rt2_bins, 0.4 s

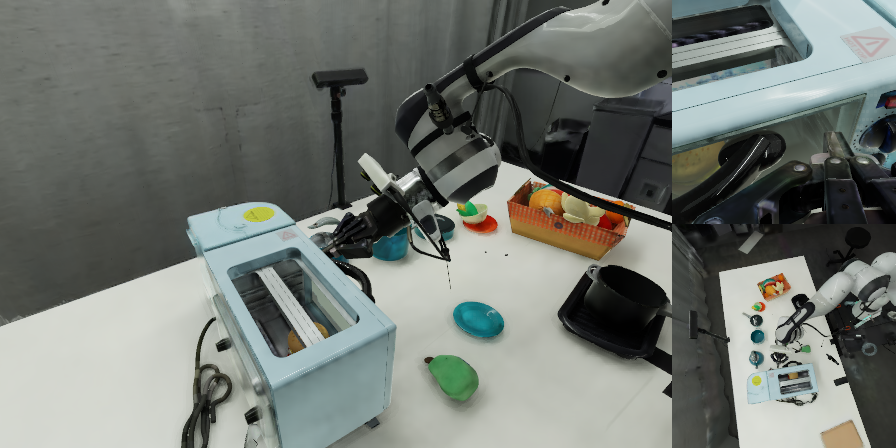R 756 249 170, 36 79 -51, 91 -42 -1, 1. Camera 287 555 571, 70 -50 -51, -59 -81 -2

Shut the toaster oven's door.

0 127 117 129 128 128 128 255
